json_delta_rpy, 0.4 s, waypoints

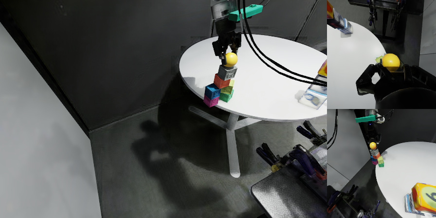R 600 50 241, -40 -5 -91, -14 99 0, 61. Camera 148 547 605, 65 -25 -72, -43 -90 -8

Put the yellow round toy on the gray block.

{"arm": {"position": {"x": -1.0, "y": 0.0, "z": -2.6}, "rotation": {"roll": 0.0, "pitch": -1.4, "yaw": 0.4}, "grip": 0.23}}
